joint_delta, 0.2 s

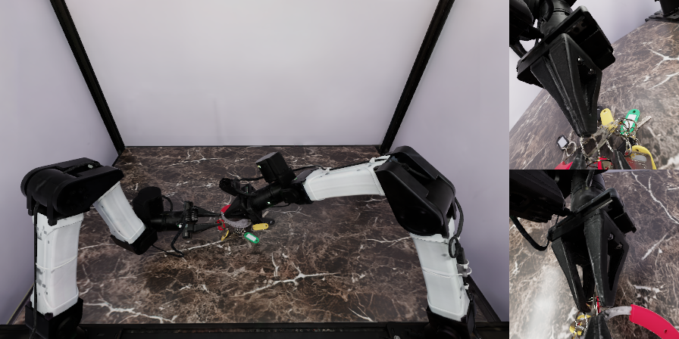R joints 50 122 82 0 -40 -25, 290 72 94, -7 86 -50, 100 4 -7, 2. L joints -25 120 33 78 60 40, 286 107 75, 9 -99 -8, -86 -3 -52, 20. Camera -171 2 656, 76 0 -65, -1 -100 0

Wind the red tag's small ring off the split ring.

R500500500500500500498 L500500500500500500495
